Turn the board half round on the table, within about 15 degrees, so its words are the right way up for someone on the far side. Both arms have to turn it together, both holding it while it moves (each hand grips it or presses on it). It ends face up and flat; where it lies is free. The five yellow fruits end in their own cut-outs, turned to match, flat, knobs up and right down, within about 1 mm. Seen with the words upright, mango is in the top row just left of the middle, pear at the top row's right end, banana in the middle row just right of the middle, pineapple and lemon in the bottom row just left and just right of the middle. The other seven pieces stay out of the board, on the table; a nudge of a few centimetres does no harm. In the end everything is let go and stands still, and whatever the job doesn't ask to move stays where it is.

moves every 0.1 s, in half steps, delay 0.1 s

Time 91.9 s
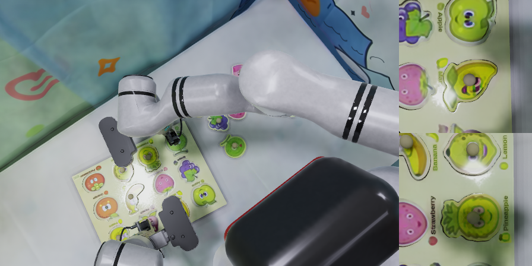C580 R485715291508600505453499588023e527612287 L477714228500600500545500411030e466647180

hold
hold
R500492500 L498492499
R500484500 L498484499
R503466502499498502500 L497468498
R505450506 L494456498
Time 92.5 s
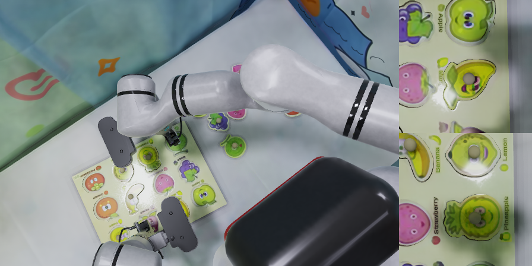C580 R485711290507600504453500588023e530609292 L477711228500600500545500411030e464646179

R534452528495500506527 L464460491e451472496
R557460540494502511527 L435470484502500497500e434456468
R586464562492502514517 L392472472504500498520
R595462566490502517500 L373472463504498495520
R581472558492504514500 L375474460502496494513
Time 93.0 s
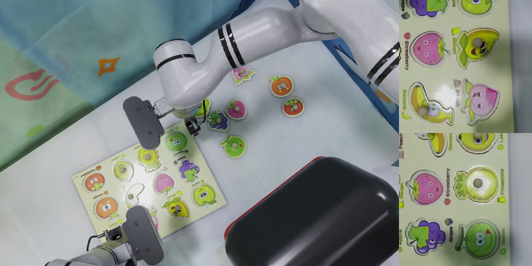C580 R500701297498600497452502587049e545601313 L458702224504600503544501410048e454637173

R555480543496504509500 L387474464504498495500
R523488520498500506500 L426482475
R508496509 L456490485501496498500
L486496495
L494498498
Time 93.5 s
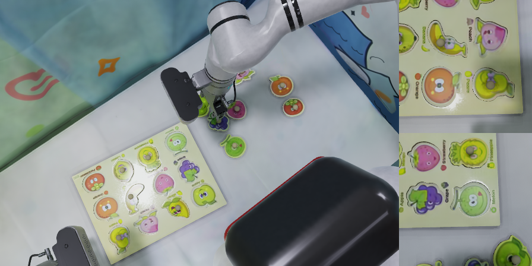C580 R508698303494600495453501588049e560598322 L441698219506600506545502411050e448628165

L501500498
hold
hold
hold
hold
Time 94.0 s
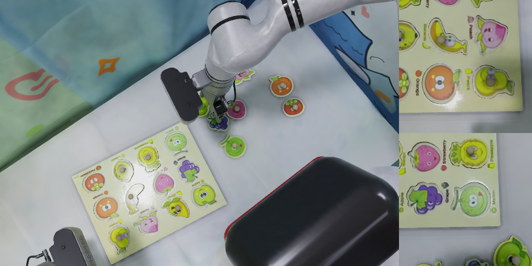C580 R508698303493600495453501588049e560598322 L441698219507600506545502411050e448628165

hold
hold
hold
hold
hold
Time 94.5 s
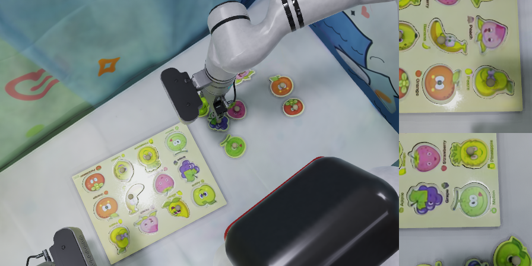C580 R507698303493600495453501588049e560598322 L441698219507600506545502411050e448628165

hold
hold
hold
hold
hold
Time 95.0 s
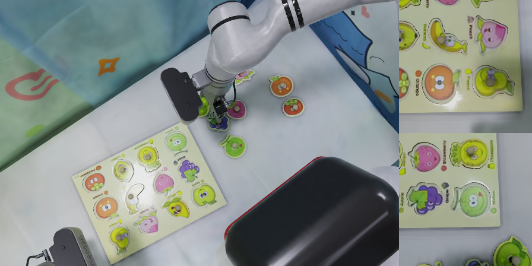C580 R507698303493600495453501588049e560598322 L441698219507600506545502411050e448628165

done
